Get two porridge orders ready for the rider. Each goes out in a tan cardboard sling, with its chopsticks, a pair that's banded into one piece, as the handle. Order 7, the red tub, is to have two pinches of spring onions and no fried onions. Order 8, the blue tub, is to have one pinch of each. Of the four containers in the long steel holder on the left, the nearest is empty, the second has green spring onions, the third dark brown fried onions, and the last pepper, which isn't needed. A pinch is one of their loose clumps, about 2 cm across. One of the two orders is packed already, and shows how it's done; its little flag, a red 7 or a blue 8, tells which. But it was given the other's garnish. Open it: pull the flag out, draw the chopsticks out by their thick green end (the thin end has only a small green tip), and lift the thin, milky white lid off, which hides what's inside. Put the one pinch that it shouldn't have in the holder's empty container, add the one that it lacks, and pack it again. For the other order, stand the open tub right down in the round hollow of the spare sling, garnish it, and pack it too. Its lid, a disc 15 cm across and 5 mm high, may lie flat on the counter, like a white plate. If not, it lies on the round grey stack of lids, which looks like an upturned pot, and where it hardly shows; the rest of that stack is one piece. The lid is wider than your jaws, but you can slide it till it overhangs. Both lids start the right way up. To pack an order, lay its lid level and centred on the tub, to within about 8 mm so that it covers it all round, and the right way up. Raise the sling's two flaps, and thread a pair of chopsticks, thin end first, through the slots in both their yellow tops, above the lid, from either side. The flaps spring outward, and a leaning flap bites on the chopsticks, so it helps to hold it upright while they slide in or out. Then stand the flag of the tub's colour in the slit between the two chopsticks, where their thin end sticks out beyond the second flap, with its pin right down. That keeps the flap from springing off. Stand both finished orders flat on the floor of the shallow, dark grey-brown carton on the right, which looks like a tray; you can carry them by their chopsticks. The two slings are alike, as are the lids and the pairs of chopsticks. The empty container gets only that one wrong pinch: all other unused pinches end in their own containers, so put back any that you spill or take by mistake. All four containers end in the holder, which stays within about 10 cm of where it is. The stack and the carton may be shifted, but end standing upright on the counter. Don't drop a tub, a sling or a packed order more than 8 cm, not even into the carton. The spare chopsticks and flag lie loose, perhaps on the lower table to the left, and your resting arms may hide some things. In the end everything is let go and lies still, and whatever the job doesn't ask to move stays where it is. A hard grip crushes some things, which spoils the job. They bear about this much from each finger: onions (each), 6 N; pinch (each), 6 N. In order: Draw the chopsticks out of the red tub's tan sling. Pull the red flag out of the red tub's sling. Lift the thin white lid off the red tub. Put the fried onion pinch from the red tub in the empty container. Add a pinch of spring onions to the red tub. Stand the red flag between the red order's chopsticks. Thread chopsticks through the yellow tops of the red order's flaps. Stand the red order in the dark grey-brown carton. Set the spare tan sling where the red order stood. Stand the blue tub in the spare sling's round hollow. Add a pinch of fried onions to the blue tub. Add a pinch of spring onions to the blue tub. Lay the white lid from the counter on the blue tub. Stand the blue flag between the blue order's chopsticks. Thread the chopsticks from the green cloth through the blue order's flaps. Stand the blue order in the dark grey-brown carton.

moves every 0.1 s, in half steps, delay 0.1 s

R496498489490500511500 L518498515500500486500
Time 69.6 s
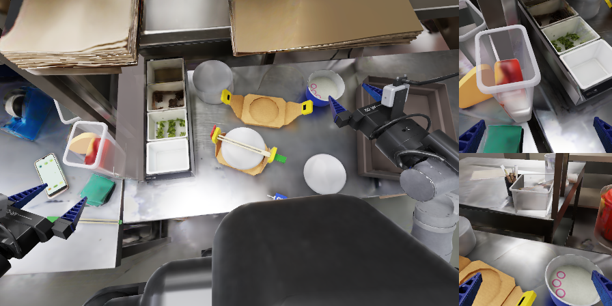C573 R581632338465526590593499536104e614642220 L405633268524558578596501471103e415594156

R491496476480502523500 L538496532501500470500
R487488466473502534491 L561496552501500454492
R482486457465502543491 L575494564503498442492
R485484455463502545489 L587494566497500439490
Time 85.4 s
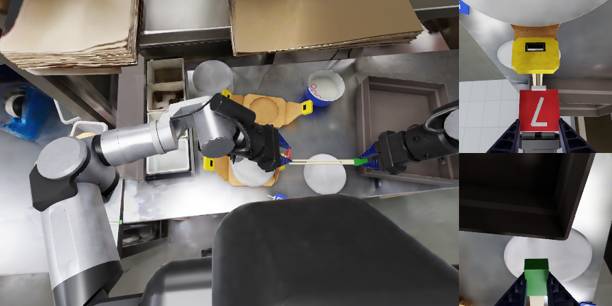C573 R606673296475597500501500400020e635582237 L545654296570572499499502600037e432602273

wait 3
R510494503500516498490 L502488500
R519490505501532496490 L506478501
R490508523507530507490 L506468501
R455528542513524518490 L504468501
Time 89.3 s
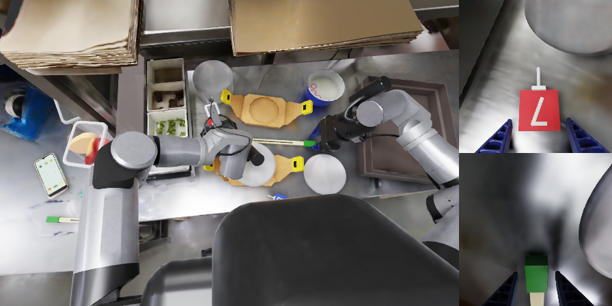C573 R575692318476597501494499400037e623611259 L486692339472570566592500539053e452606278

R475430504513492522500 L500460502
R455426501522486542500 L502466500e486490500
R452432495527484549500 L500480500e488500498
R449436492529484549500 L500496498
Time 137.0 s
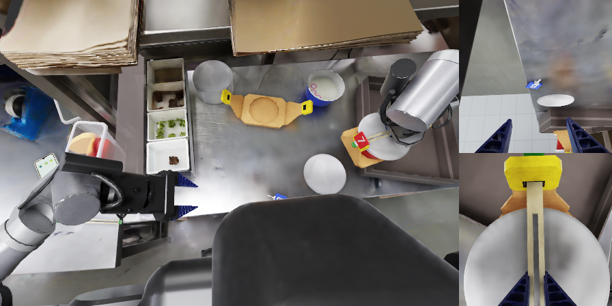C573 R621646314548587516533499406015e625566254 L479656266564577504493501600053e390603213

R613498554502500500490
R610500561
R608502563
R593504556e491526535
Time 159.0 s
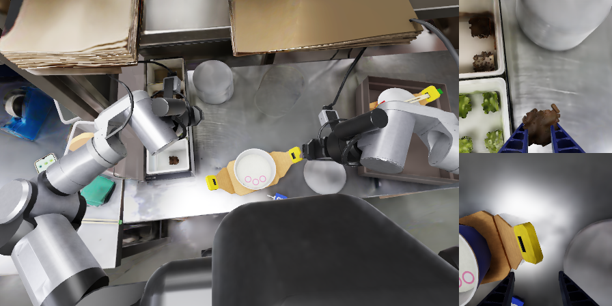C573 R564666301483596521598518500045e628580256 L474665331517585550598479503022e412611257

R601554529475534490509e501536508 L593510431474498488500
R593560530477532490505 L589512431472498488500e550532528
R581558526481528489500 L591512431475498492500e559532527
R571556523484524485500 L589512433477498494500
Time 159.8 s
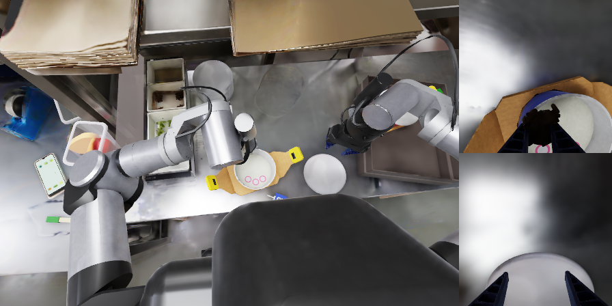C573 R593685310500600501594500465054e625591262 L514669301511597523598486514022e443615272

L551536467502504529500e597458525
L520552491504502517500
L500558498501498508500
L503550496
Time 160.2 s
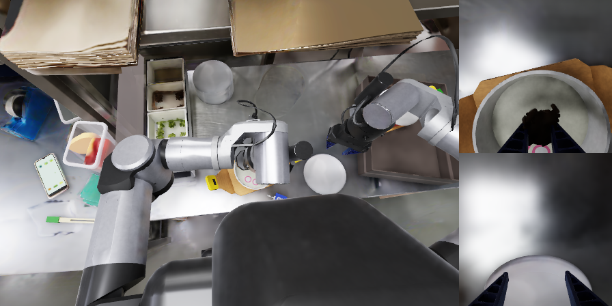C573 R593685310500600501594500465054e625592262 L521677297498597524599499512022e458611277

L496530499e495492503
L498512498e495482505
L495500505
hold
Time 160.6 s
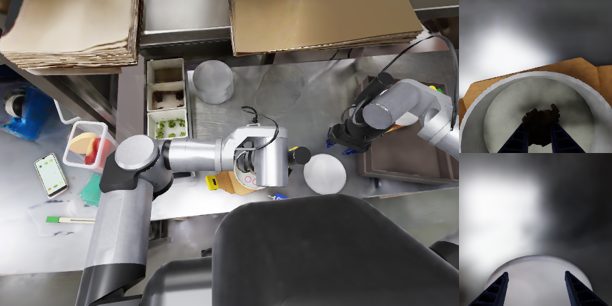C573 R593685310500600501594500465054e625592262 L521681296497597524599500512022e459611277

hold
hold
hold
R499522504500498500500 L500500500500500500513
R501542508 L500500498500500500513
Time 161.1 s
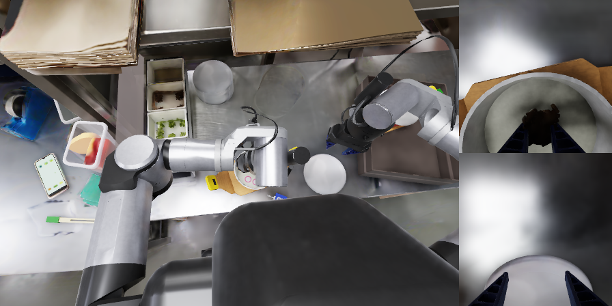C573 R593686311500600501594501465054e625593262 L521682296497597524599500512026e459611277

R502544502 L500500498500500500508
R502536500 L500498500e499470508
R497520491 L500474500e498454512
R495508481 L497448506
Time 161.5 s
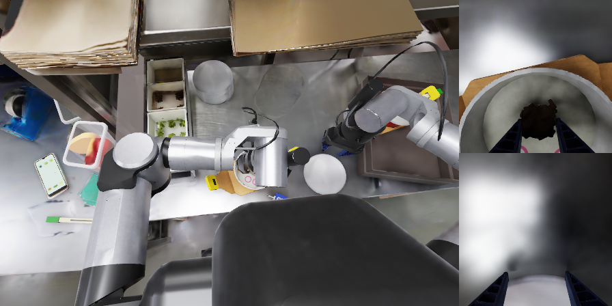C573 R593693311500600501594501466054e624596263 L521681296497597523599500513033e458608277

R492502474 L480438509
R492502471 L461438518504500499500
R491500466 L428460532508498499500e429452499
R489500464 L410482535508500499500e412460491
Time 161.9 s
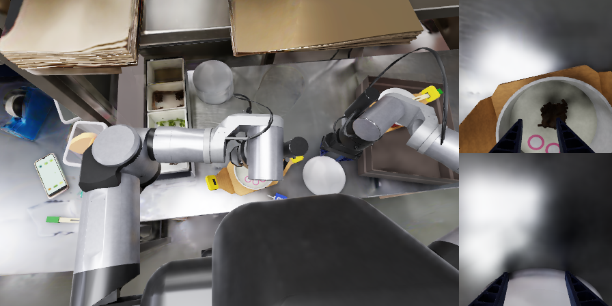C573 R591694306500600501594501465054e625595261 L514670299497597526599500513033e452601278

R487500464 L395492539508498501500
R488500462 L400494535508498501500
R487500464 L402492536508500501500
R488500462 L402490534508500499500
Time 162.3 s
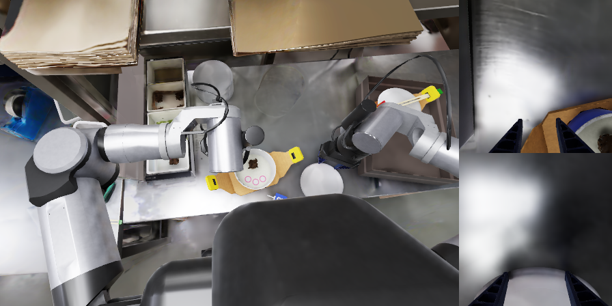C573 R588694298500600501594500465054e627593258 L491667309495594533599500513033e431595273

R487500464 L402490536508500499500
R490500462 L402492536508500499500
R493484477 L402498536508498499500
R498468488e506488489 L400506533510498500500e434508443
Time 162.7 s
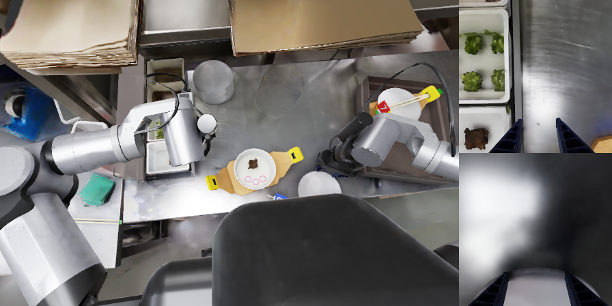C573 R586693291500600500594500466054e629591256 L469665318495592540599500513033e416593264

R499456504 L411512527508500499500e443514447
R501454506 L422518521506500499500
R503470509 L442514520506500499500
R501488508 L458512512504498499500
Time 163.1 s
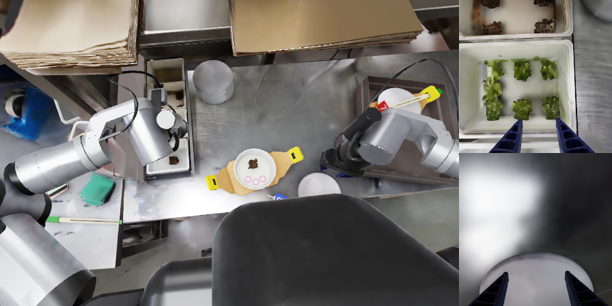C573 R586685291500600501594500465054e630588254 L453668323494589546599500512033e406594255

L483506506
L496502501
hold
L504502499
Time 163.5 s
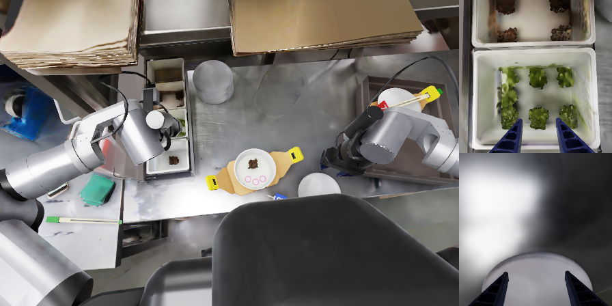C573 R586685291500600501594500465054e630587254 L450668324494588547599500512033e404594253

L504502499
L504500499
hold
hold
hold
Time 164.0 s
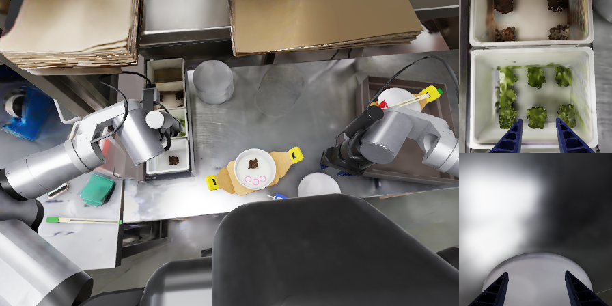C573 R586685292500600501594500465054e630587254 L450668324495588546599499512033e405594254

hold
L498516512
L496532526
L493546531
L493548533
L494546529
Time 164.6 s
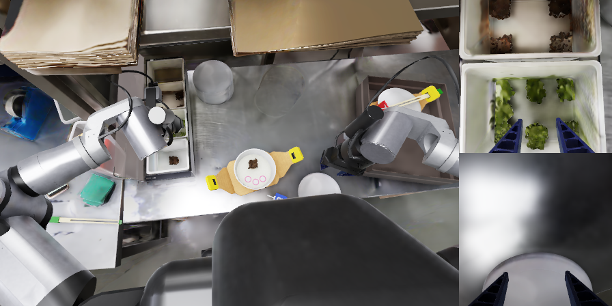C573 R586685292500600501594500465054e630587254 L450676330495588547599499512033e407598256

L494544525498500502500
L493540517
L496536514
L496534512498500500500
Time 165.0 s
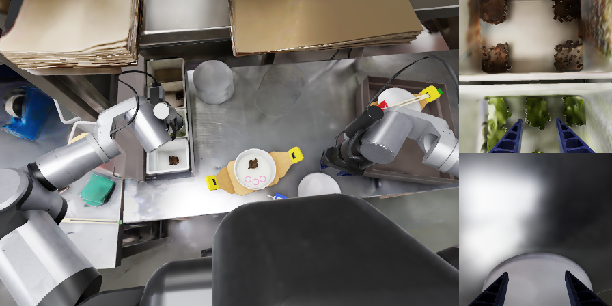C573 R586685292500600501594500465054e630587254 L449683334494589546599500512033e410602258

L499532510e512530504
L497520504498500500481e506522499
L500508500498498500481
L500500502500500500489
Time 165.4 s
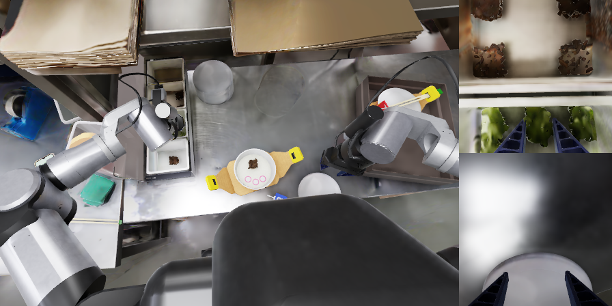C573 R586685292500600501594500465054e630587254 L448687336495589545599500512022e411606259

hold
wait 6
R515496482506502501500
R530490464514508502500
R543490440516512502495
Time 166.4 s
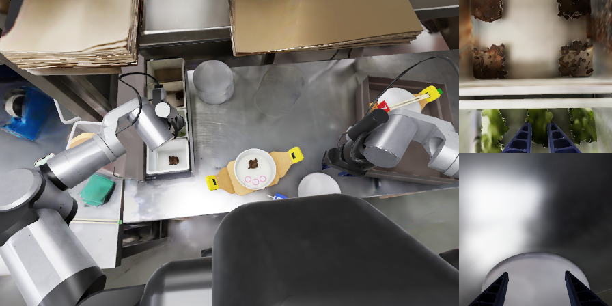C573 R589683290499600507593503463054e631580248 L449687336495589545599500512016e411606259

R547490428518512505495
R550490425518514505493
R550488423518514505500
R547488430516514517493
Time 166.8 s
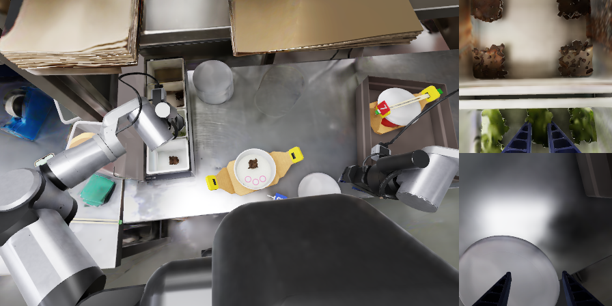C573 R599680278497597524589513457047e628560235 L449687336495589545599500512016e411606259

R546488438516514531495
R545488468512514544494
R544488488506510555500e454494645
R515488484501498577494e503554616
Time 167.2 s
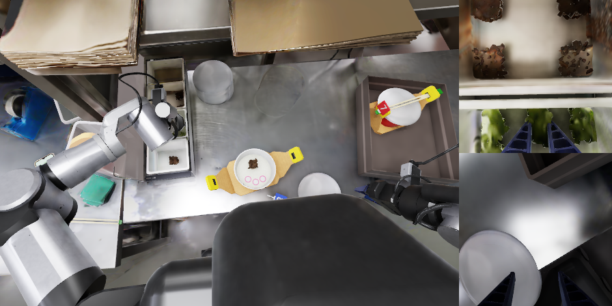C573 R607677276480590538580537453040e623550235 L449687336495589545599500512016e411606259

R506490473495496588495e550600558
R509490467494498590494e582634492
R520490475500500583500e591656431
R516510476515512559494e571642406
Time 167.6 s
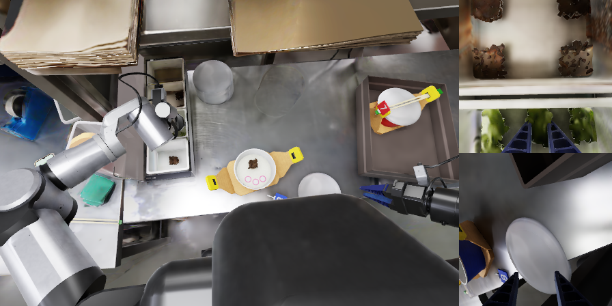C573 R606674272433565537548575454034e629567239 L449687336495589545599500512016e411606259

R494524483528522541500
R474536460528528527495
R467546449530532517500e507586402
R458546441528534516500e493594388
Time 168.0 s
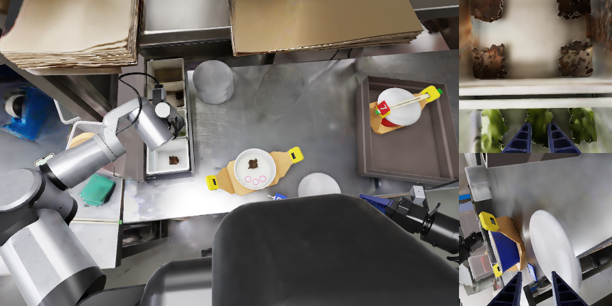C573 R603680268430541558525591467029e637589224 L449687336495589545599500512016e411606259

R462544446530536515500
R461544450530534513495
R463544448528534512495
R470538455523526511500
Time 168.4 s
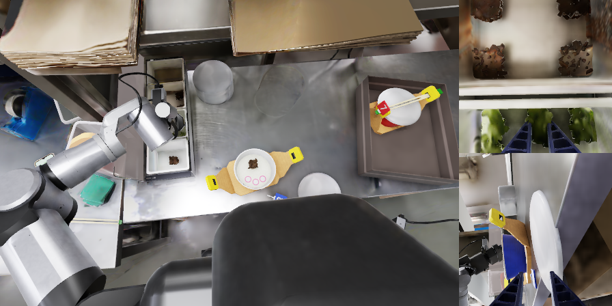C573 R594688258444518581509598485025e631609203 L449687336495589545599500512016e411606259

R477530466517520509500
R492516487508510503500e462538468
R497508493e485510481
R510500501
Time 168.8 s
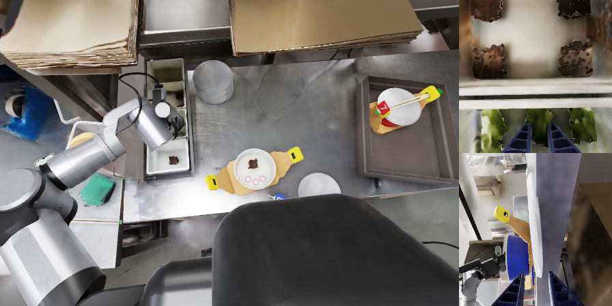C573 R590693253452507588503600494024e622623193 L449687336495589545599500512016e411606259

R503502496
R501502496
R501502496
hold
hold
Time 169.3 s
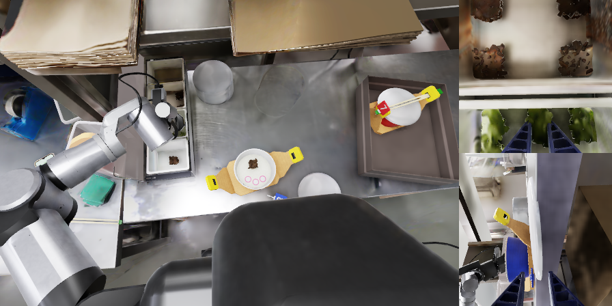C573 R590693253453507588503600493024e621623193 L449687336495589545599500512016e411605258

hold
L501482496
L501464492
L504450484
L506448477502500500500
L509448467
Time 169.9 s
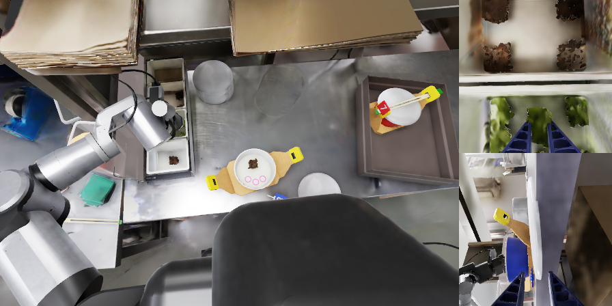C573 R590693253453507588503600493024e621623193 L448679332494589545599500512016e409602257

L510450461
L521450457e486486486
L529450456498502500500e491488493
L563464455488506496500
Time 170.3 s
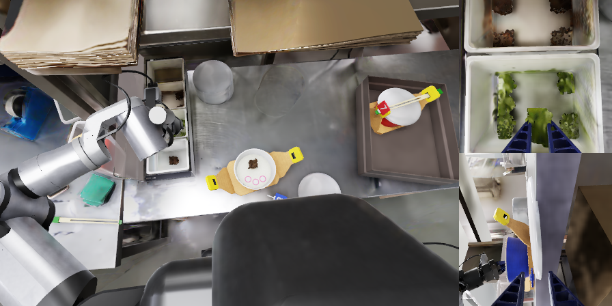C573 R590693253453507588503600493024e621623193 L452669323495589545599500512016e407598256

L589474459480510497500
L605480459481510495500
L597484458485504494500
L596492452489500490500e546522533
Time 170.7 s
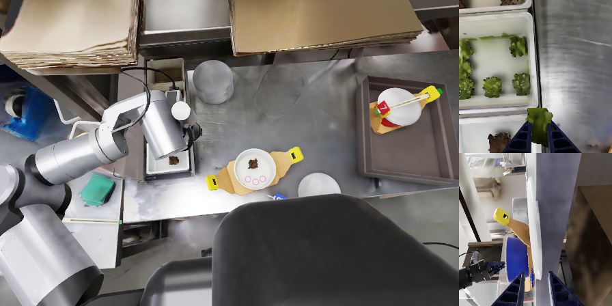C573 R590693253453507588503600493024e621623193 L471666314500595532600498507016e414598263

L597496448494498487500e540526528
L595502444496496485500
L594504443496496487500
L595506446497498491500
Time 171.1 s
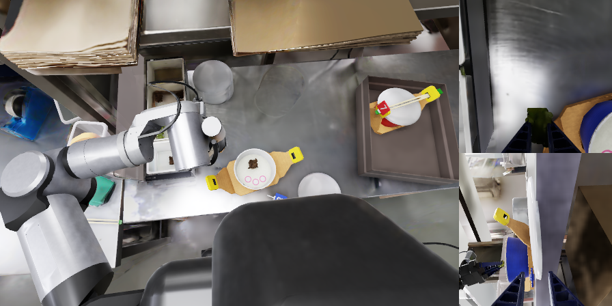C573 R590693253453507588503600493024e621623193 L488666305507595529599489511016e422602268

L595508446496498497500
L595510448495500505500
L594512454496502514500
L587520461495500518500e624474533
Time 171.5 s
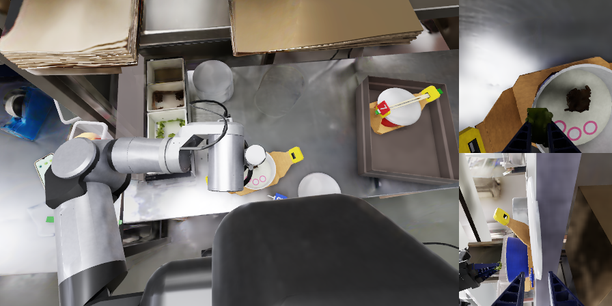C573 R590693253453507588503600493024e621623193 L508667293507596526599489513016e439605275

L580528464495500518500e622468522
L545542483500500514500
L519554493499500506500
L500554500
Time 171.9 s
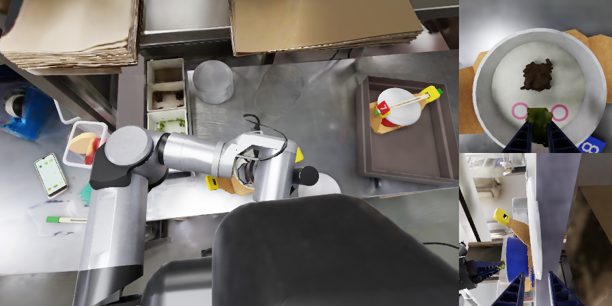C573 R590693253453507588503600493024e621623193 L522676287498597524599499512016e459603279

L498550498e506500499
L498528498e506490503
L495508503
L498500502
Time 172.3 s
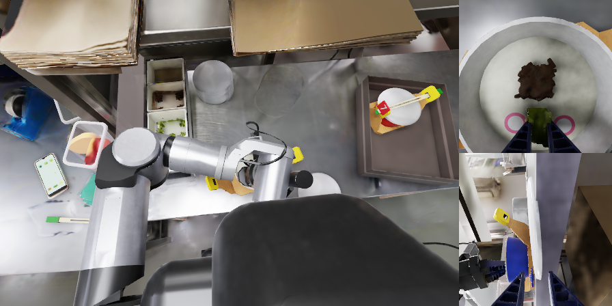C573 R590693253453507588503600493024e621623193 L522682287498597523599499512016e460604278

hold
hold
R495502518 L498500502502500502518
R489502533 L498500502502500502518
R486498536 L500500500500500500511
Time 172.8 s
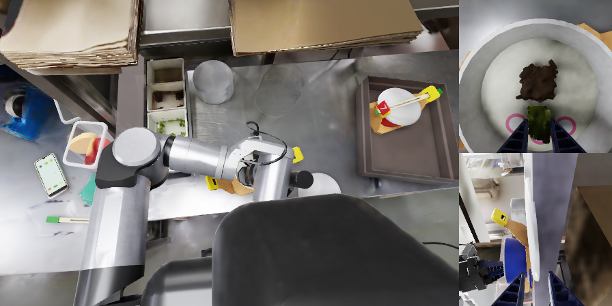C573 R589694254453508588503600492024e621623193 L522682287498597524599499512027e460604278

R487498530 L500498502
R493498517502500500476e493504493 L500482500e501474504
R499496510502500500476e492502489 L500468500e501464506
R504496503502502498489 L499454504
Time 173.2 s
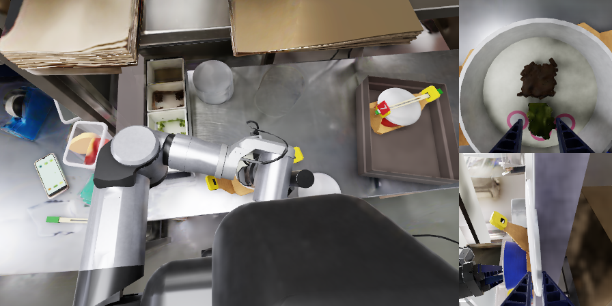C573 R587694259453507588503600493007e622623193 L522680287497597523599500513033e460602279

L500450500
L502456500
L502466500
L502482500e502476500
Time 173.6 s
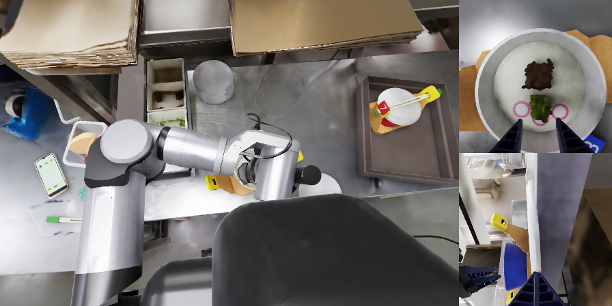C573 R588693259453507588504600494001e621623192 L522670287497597524599500513033e459596279

L502492500e502482500
hold
hold
hold
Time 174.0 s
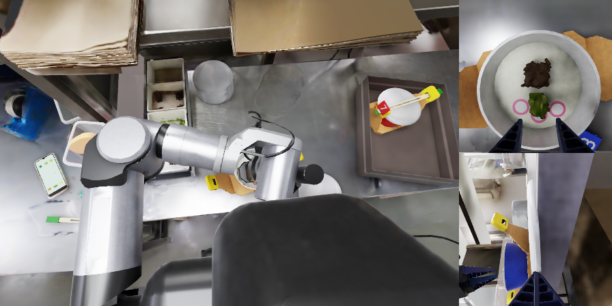C573 R588693259453507588504600494001e621623192 L522669287498597524599499512033e460593279

R500500500500500500516
R500500500500500500516
R500500500500500500512
R500500500
R497500506
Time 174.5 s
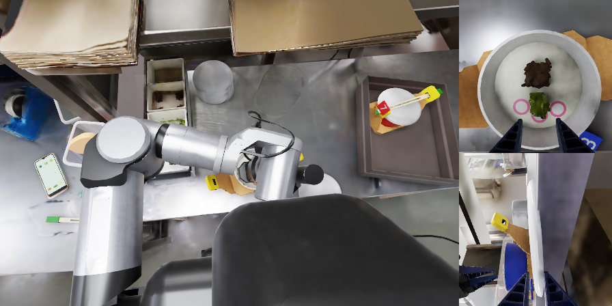C573 R588693259453507588504600494015e621623192 L522669287498597524599499512033e460593279

R495500509
R497500508500500500485
R499498504500500500484e494502489
R502498502500500500494e492502487
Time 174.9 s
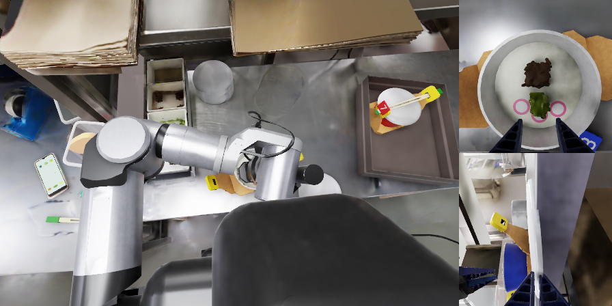C573 R587693260453507588503600494004e621623192 L522669287498597524599499512033e460593279

hold
hold
hold
hold
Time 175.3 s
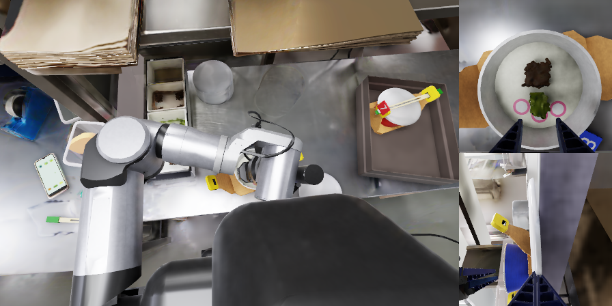C573 R587693260453507588503600494002e620622190 L522669287498597524599499512033e459593279

hold
R498480502502498500499 L481488493496498501500
R496458501 L462476486490496500500
R470438510518496505499 L440458481484492500500
R445432516531492507499 L423450472478490499500
